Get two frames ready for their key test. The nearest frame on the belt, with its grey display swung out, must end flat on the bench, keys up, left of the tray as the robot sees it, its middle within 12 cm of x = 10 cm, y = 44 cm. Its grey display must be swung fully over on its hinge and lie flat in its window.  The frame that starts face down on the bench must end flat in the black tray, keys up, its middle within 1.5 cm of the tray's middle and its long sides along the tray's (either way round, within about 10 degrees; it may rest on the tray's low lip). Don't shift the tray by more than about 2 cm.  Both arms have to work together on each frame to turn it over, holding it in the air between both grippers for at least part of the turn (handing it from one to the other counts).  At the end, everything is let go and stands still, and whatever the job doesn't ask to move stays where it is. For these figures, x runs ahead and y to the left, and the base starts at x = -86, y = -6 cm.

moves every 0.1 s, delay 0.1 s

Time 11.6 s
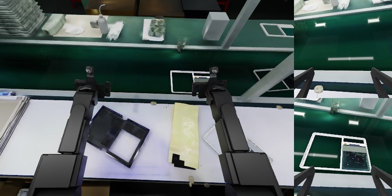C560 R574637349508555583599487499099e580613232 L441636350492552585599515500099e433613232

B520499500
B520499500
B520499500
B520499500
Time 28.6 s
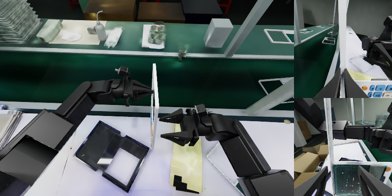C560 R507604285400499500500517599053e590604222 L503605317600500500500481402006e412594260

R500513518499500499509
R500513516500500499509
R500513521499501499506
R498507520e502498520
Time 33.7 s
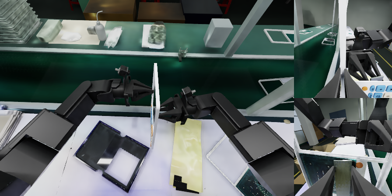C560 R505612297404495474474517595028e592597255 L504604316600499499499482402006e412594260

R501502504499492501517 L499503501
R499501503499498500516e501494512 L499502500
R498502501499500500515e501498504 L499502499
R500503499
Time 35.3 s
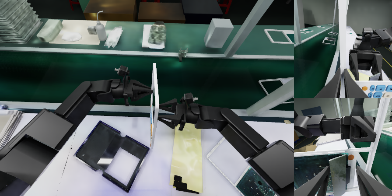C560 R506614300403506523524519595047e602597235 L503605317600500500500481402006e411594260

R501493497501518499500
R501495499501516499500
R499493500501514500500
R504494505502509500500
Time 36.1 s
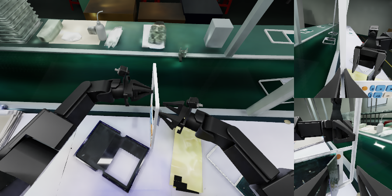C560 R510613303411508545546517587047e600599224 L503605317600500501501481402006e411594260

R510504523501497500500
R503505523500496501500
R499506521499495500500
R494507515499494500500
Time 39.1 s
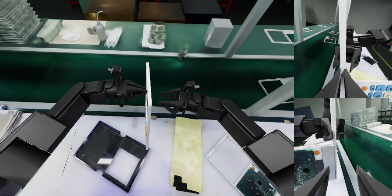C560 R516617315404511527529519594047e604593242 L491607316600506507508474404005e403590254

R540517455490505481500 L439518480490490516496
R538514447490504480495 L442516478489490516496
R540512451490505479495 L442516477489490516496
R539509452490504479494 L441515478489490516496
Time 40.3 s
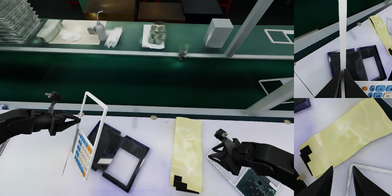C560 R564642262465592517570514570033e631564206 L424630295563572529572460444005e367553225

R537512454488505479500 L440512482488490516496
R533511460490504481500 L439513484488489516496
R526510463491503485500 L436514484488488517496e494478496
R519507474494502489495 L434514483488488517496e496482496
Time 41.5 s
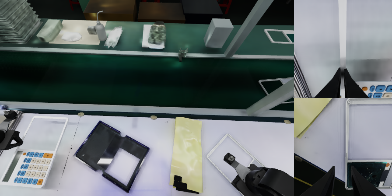C560 R581649243499600500578500562028e632559199 L363650277502600502600498494005e364545223

L492532496498498502496
L495525499
L494519500
L493511500
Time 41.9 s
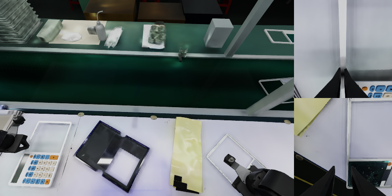C560 R581649242499600500578501562028e632559199 L362661276501600501600499495005e367554225

L493508501
L495508500
L496509500
L497506500
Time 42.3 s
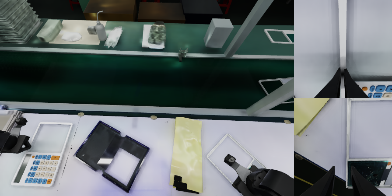C560 R581649242500600500578500563028e632559199 L361664276501600501600499496005e368557226

L496502500
L497500499
L497500499
L497500499
L497500499
L497500499
L497500499
L497500499
L497500499
L497500499
L497500499
L497500499
R502511501 L498500499499500501520
R505521502 L498500499499500500520
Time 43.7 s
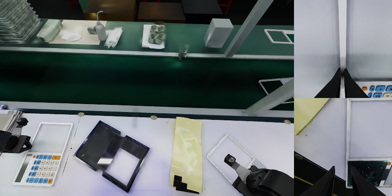C560 R582651242499600500578501563028e632560199 L361665276500600500600500496015e369558226

R508528503 L499500500500500500516
R506529506500500499500 L500499502
R503525504 L502485502
R502521503 L502473502
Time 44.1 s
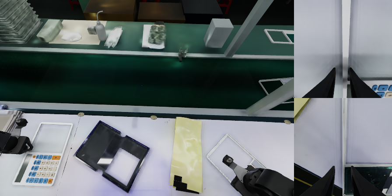C560 R585659242500600499577500564028e630563200 L361665276500600500600500497024e368556226

R500513502 L500474501
R498509503 L496475503501501501505
R497507503 L502479502501500499505
R496507504 L503480500
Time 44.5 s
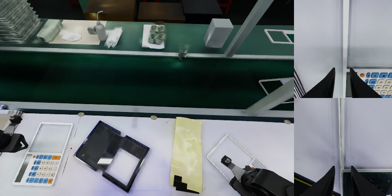C560 R586662242501600499577500563028e629565200 L361656276501600500600499497027e366550224

R496506503 L499481501
R496505504 L500484502
R497504504 L501487501
R496504504 L501489501
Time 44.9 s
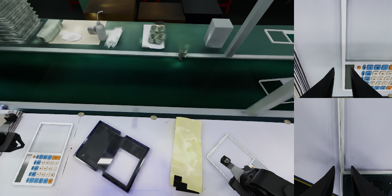C560 R586663242501600499577500563028e629565200 L361651276501600500600499496028e364545224

R496504503 L500489501
R496505503 L499489501
R496505503 L499489501
R496504504 L500492501
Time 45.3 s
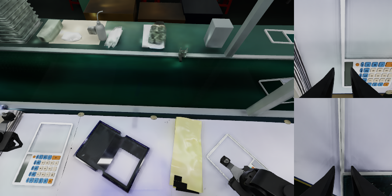C560 R586664242501600499577500563028e629566200 L361648276501600500600499496028e363542224

R496503504 L500494501
R496503504 L501496501
R496503503 L500497501
R496503503 L499496501
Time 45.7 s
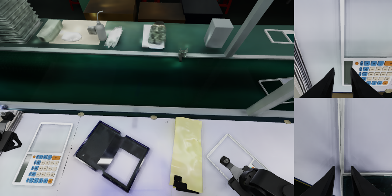C560 R585664242501600499578500563028e628566200 L361647276501600500600499496028e363541223

R497502503 L499496501
R499501502 L499497501
hold
hold
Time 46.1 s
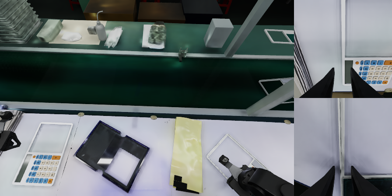C560 R585664243501600499578500563028e628567200 L361647276500600500600500496028e363541223

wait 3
R500501500501500500494
R500502500501500500494
R500502498499500500475 L511497503502503497500
R501501498499500500478 L522494507505505494500
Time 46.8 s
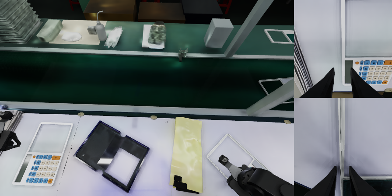C560 R585665243501600500577500563007e628567200 L363646277503600502600497494028e363540223

R500489500500500500491 L539488513509509489500
R501477501 L550484517512512486500
R496462502501500502500 L555482518513514485500
R499453503502499502500 L556482518513514484500
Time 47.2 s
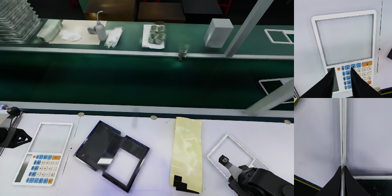C560 R584659242500600498578501562005e630564200 L380641282521597515596482479028e363538223

R488452509505496507496 L555483518512513484500
R476455511506494512496 L555484518512512484500
R463460515508492518496 L558484521514512483500
R456464518509491522496 L561485522515512483500
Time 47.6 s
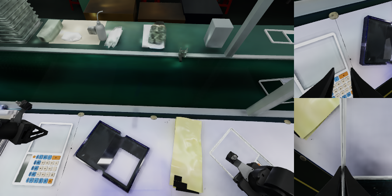C560 R576643246484599505574509567005e634556202 L400633288545586523584467457028e363541223

R454466520509491523496 L560485521514512483500
R454467524511491523496 L559483521514512483500
R454466528512491523496 L559483523514512483500e515543504
R454467525511491523496 L560485520513512483500e518546507
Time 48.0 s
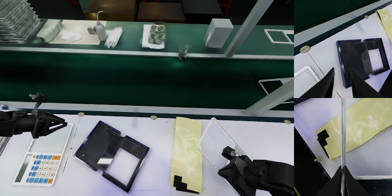C560 R557632253452587511559522578005e635556205 L422626295568569527566460437028e367552224

R452468523511491524496 L560484523514511482500
R449469520510492526496 L556484523514511483500
R451471520509492525496 L554486523513511484500
R454473522509492524496 L557489520512512484500
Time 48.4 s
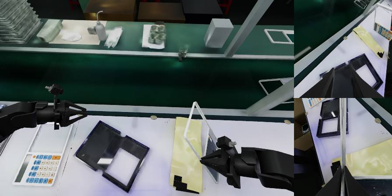C560 R537619260423562514538528588005e631565209 L444617302586545524543461419028e374568229

R453473523509492524496 L558488520512512483500
R453473521509493524496 L557487521512512483500
R453473521509492524496 L557487521512512484500
R453473520508492524496 L558487522511511484500
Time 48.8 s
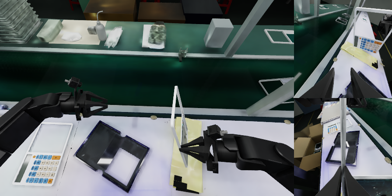C560 R518607268405530509517526595005e621580217 L465611309597521513519471406028e387582240

R459477521508493521496 L553488520509510485500
R465481517507494518496 L546489519508508487500
R476488512504496513496 L532492516506505491500
R483491509502498509496 L523492514504503493500
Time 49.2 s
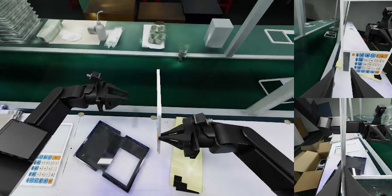C560 R503599274400504501502519598005e610592225 L483606313600503501502481402028e400591251

R493496505501499504496 L512497509502502497500e508500514
R498498502 L506499507e501497510
L504502502
L501505501
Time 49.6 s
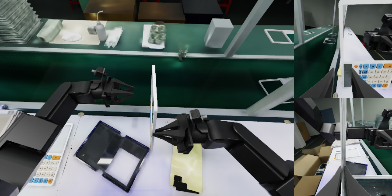C560 R501598275400500500501518598005e607595228 L486604315600498500500483401028e404592255

L500504500
L501504501
L500503501
hold
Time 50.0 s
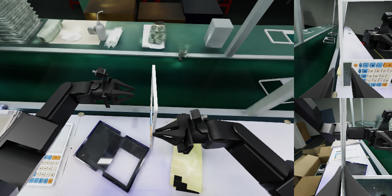C560 R501598275400500500501518598005e607595228 L486605315600499499499483402028e404592255

hold
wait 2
L511501501
L522502501
L530501500
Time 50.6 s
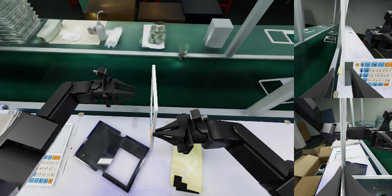C560 R501598275400500500501518598005e607595228 L487607317600502501502482402028e405592256

L534499498499501497500e513505509
L529497498499501497500e509502510
L521497496501503499500
L517495498
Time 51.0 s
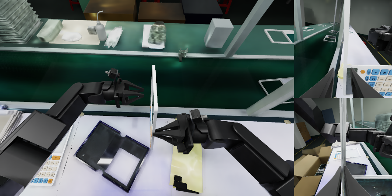C560 R501598275400500500500518598005e607595228 L495608317600502501501481402028e408593258

L518495499
L518495497500501497500
L517496497
L516496497e505500505
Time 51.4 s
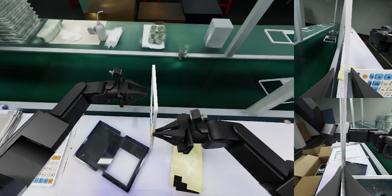C560 R501598275400500500500518598005e607595228 L498608317600501502502481402028e410593259

L517495496e505500506
L514496495
L508495498
L507495498
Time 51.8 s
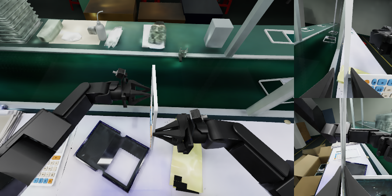C560 R501598275400500500500518598005e607595228 L501608317600501501501480402028e410593260

L507495498
L507495498
L507496498
L505497499
L503499499
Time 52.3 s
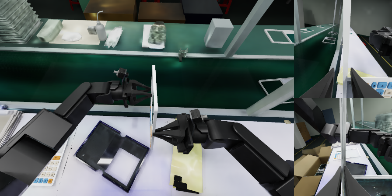C560 R501598275400500500500518598005e607595228 L502607316600499500500481402028e411593260

hold
hold
L500500500500500500473
L500501500500500500473
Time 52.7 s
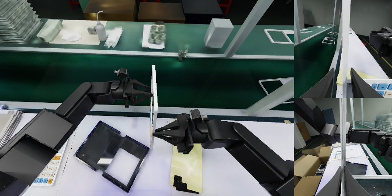C560 R501598275400500500500518598005e607595228 L503607316600500500500481402015e411593260

L500501500500500500485
L500501502
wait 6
R500501499500500500530
R500501499500500500530
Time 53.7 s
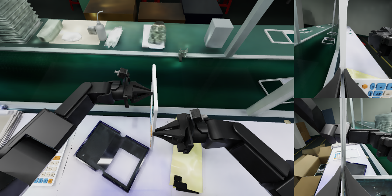C560 R501598275400500500500518598020e607594228 L503607317600500501501481402005e411594260

R500502500500500500523
R500503501 L499500498
R500504502 L498500499
R500504501
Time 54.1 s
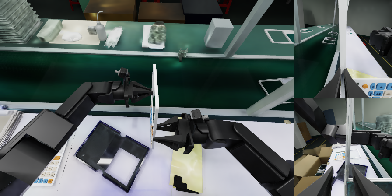C560 R501597275400499500500517599033e607594228 L503607316600500500500481402006e411594260

R500503501
R512502501 L489501500
R524502501 L479501500
R532504502 L474507496502502508496
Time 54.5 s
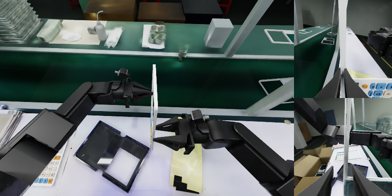C560 R504597274400498498498516599033e609593227 L502606315600498498498481402006e409592260

R535505503499502498500 L471513494505503516496
R529504501 L474511487508506521496
R525503502 L481509481510509523496
R519503502 L483508478510510523496
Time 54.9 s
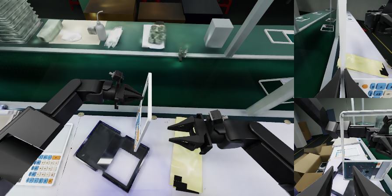C560 R514597275400499499499516599033e615587225 L493613312596526493496489401006e402587261

R515502502 L482510479509510524496e476475507
R508502501 L482509479509510524496e478476507
R505502501 L481510479510511524496
R503502501 L482509478509510523496
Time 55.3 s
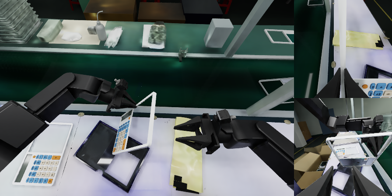C560 R517597275400500499499516599033e617585224 L486618305579559487485498401006e394579263

R503502501 L482511478509510524496
R503502501 L482510477508510523496
R503501501 L482510478508510523496
R502501500 L483510477508510523496
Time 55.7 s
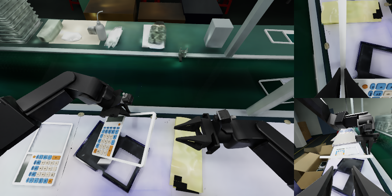C560 R518598275400499500500517599033e617585224 L479624298552585487473502404006e392574266

R502501500 L482510478509510524496
L482511477508511523496
L482511477508511523496
L484513481507508521496
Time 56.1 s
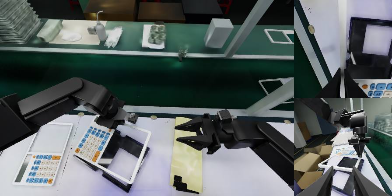C560 R518598275400500500500517599033e618585224 L470630290514599495459501409006e393572270

L490513482506508517496
L496516488503506510496e506494514
L503518491501504503496e506494514
L498519497501503503496
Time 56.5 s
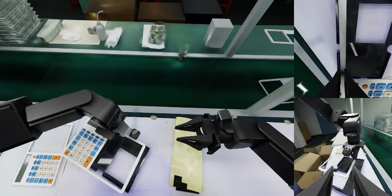C560 R518598275400500500500517599033e618585224 L468636287501600500453501412006e394571272

L499521497
L500516497
L500509494
L500504494
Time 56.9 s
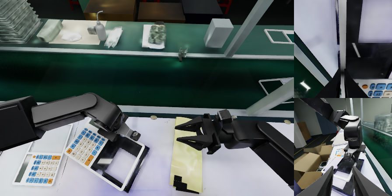C560 R518598275400500500500517599033e618585224 L468639288500600501453501412006e395571274

L500504495
L500504495
L500504495
L500503496
L500502498
hold
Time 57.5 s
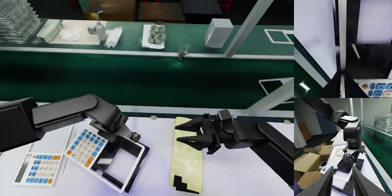C560 R518598275400500500500517599033e618585224 L468640287500600500453500412006e396572273

hold
L502513501
L503524502
L504529499
L502525500
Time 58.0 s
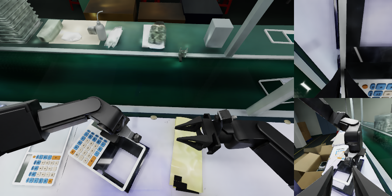C560 R518598275400500500500517598033e618585224 L469648287501600500453501412006e398575273

L501519501
L500515502
L500513501
L500511500500499500496
